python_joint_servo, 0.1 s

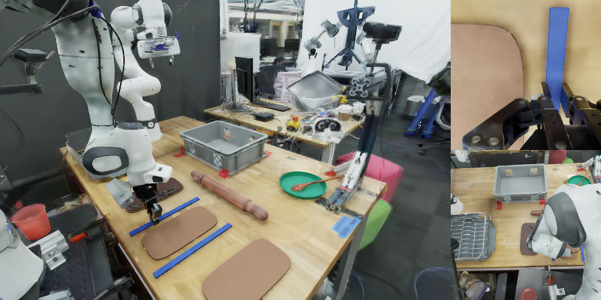R joints 18 32 8 -153 39 188 -21, 339 107 13, 1 0 -100, -10 99 -1, 18. Camera 219 -526 546, 51 75 -43, 81 -58 -5
arm.servo_j([0.315, 0.562, 0.142, -2.675, 0.689, 3.273, -0.371])
arm.gripper.move(0.018)

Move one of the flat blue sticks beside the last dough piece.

arm.servo_j([0.385, 0.498, 0.084, -2.695, 0.701, 3.206, -0.357])
arm.gripper.move(0.000)
